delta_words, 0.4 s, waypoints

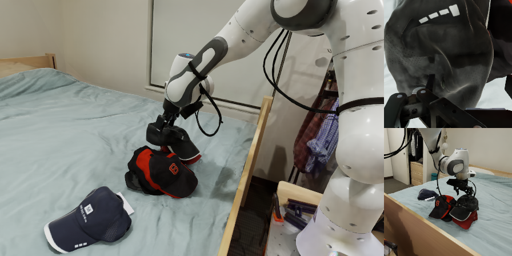R -78 423 877, -21 96 20, -47 9 -88, 87. Camera 578, 4 42 91, 100 -10 0

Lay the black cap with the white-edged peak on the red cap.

R right 16 up 65 near 14 tipaway 0 open 1
